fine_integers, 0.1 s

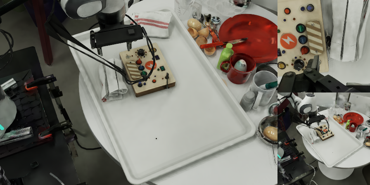R 430 24 150, 1 -1 -100, -98 18 -1, 84. Camera 201 -725 1060, 22 52 -83, 92 -39 0
42981,2411,14986,20150,-24096,302,8380

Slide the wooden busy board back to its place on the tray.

47739,4872,14841,20686,-23678,35,8380
